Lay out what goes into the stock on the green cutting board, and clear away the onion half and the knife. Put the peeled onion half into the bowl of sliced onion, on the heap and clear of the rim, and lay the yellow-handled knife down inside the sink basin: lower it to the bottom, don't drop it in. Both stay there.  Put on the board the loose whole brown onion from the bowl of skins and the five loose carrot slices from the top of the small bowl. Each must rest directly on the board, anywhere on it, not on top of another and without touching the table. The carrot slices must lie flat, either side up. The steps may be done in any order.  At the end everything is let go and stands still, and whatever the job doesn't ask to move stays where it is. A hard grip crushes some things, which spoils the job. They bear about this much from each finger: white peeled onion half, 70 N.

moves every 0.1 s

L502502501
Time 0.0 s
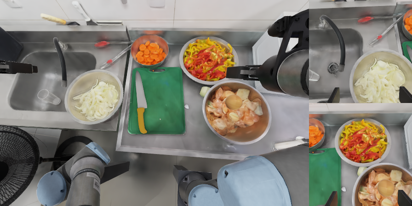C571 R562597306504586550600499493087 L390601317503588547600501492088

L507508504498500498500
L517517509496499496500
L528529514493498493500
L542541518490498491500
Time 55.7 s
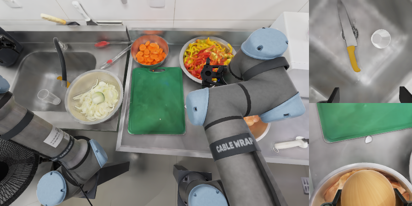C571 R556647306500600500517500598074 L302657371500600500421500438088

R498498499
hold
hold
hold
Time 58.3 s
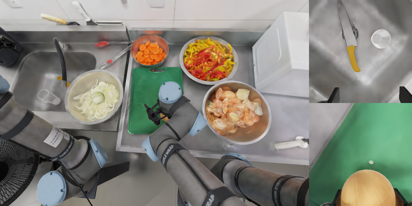C571 R508694300500600500442499582074 L302657371500600500421500438088

R498504497
R500502498
hold
hold
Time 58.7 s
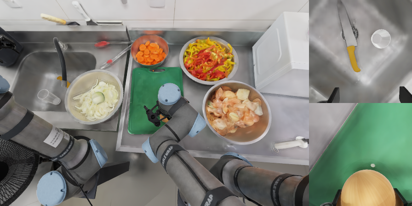C571 R507695299500600500440499580074 L302657371500600500421500438088

hold
hold
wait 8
R500503500
R500506500
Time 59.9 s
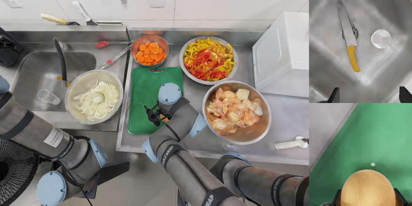C571 R508695299500600500441500581074 L302657371500600500421500438088

R500505500500500500514
R500504499499500499513
R501497498499500499513
R501490498499500499513
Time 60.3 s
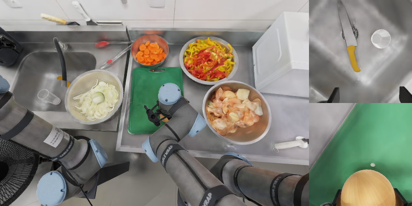C571 R508695299500600500441500581080 L302657371500600500421500438088

R500484499500500500513
R500479500
R500477500
R500476500
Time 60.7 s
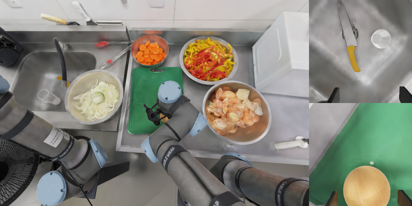C571 R508691299500600500441500581087 L302657371500600500421500438088

R500476499
R500477499
R500480499499500500467
R500482499499500500467
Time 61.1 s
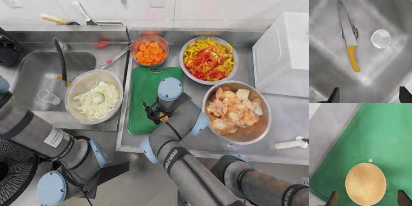C571 R508685299500600500441500581087 L302657371500600500421500438088

R500488500500500500467
R501492500
R501496500500500499477
R501498500500500499491
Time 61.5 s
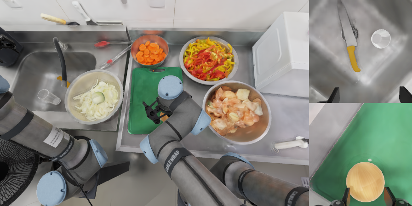C571 R508683299499600500441500581054 L302657371500600500421500438088

hold
hold
hold
hold
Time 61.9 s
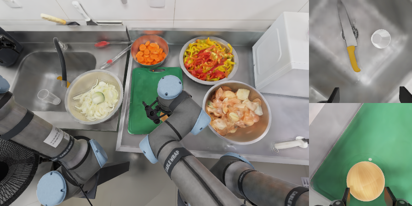C571 R508683299500600500441500581054 L302657371500600500421500438088

hold
R498499502
R494495509500497500500
R488490519500494500500
R481484532500489500500
R474477547500484500500
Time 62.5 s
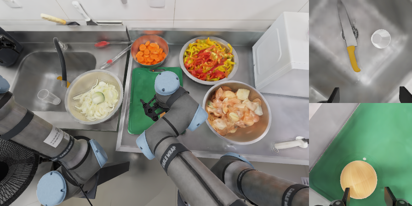C571 R505680303500600500437500578054 L302657371500600500421500438088

R468472561500480500500
R463468574500476500500
R459466585499473500500
R457465595499470500500
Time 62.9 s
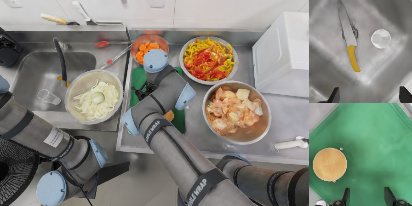C571 R496673319500600500424500565054 L302657371500600500421500438088

R456466603499467500500
R457469609500465500500
R460472613500463501500
R464477615500462501500
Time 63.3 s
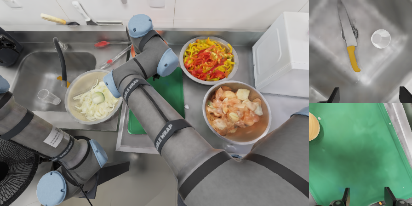C571 R485664345500600500409500540054 L302657371500600500421500438088

R469482615500462500500
R474488612500462500500
R480494607500463500500
R486499601500464500500
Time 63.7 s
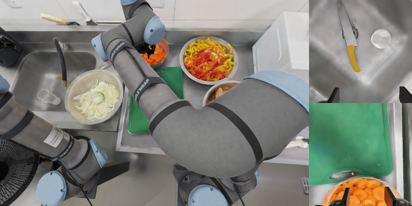C571 R478660372500600500400500510054 L302657371500600500421500438088

R491503594500466500500
R496507585499468500500
R500509575499471500500
R503511564499474500500
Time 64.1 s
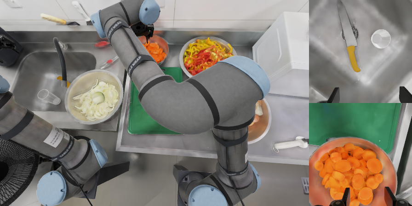C571 R476661393500600500402500483054 L302657371500600500421500438088

R504511552500478500500
R505511541500482500500
R504509529500487500500
R503507518500492500500
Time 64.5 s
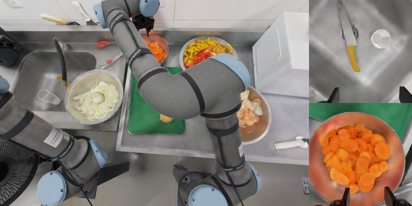C571 R476663404500600500406500467054 L302657371500600500421500438088

R503505511500495500500
R502504506
R502503503
R502502502
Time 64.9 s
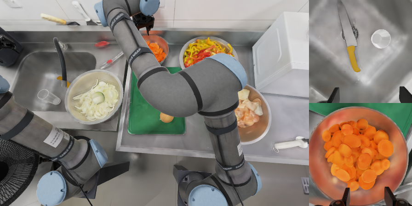C571 R476664406500600500407500464054 L302657371500600500421500438088

R502502501
R501502500
hold
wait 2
R500508499500502500500
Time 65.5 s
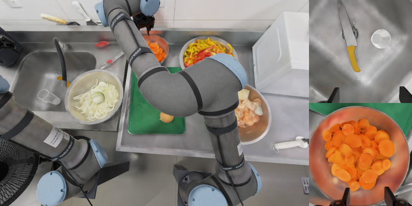C571 R477664406500600500407500464054 L302657371500600500421500438088

R501526496500505500500
R502548490500510500500
R504566484500514500500
R506572479500516500500
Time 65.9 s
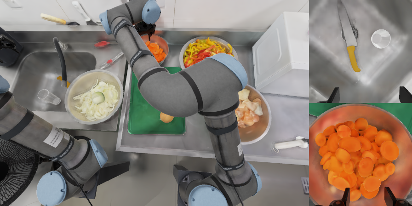C571 R478675404500600500404500470054 L302657371500600500421500438088

R506563479500514500500
R504544483500510500500
R502526489500506500500
R500512494500504500500
